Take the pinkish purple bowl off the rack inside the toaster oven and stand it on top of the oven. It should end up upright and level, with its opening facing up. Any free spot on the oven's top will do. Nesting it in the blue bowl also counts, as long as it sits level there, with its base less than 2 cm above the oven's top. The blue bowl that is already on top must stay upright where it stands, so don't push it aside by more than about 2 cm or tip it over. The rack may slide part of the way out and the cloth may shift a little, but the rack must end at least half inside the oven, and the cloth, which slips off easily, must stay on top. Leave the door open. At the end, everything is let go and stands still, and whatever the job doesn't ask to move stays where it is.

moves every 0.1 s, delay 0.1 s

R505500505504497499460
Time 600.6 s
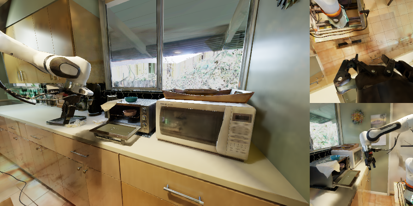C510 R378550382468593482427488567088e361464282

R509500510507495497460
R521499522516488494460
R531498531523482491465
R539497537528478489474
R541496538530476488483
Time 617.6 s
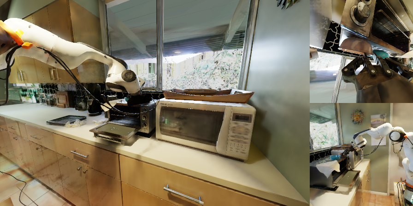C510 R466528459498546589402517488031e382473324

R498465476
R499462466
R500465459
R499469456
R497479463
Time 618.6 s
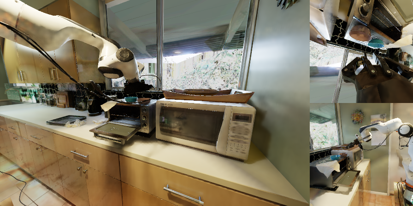C510 R467508442497545589402518488031e382466307

R498507499497501501500
R499505499
R499504499
R500502499
hold
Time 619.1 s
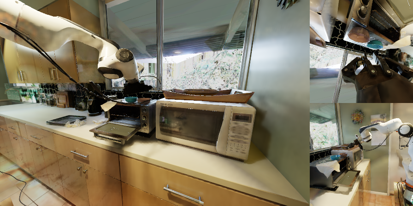C510 R466510442497547588402517488031e381466306

hold
hold
hold
hold
hold
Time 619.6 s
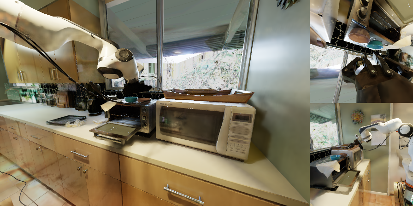C510 R467510442498547588402517489031e381466306

hold
hold
hold
hold
hold
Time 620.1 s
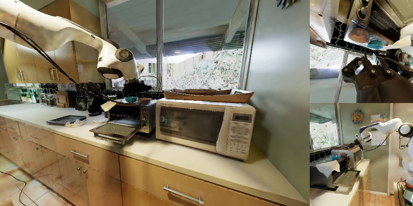C510 R467510442498547588402517488031e381466306

hold
hold
hold
hold
hold
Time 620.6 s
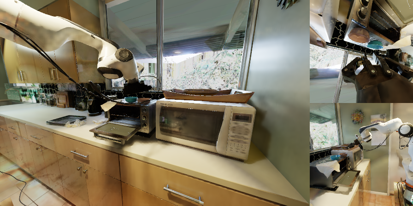C510 R467510442498547588402517488031e381466306

done
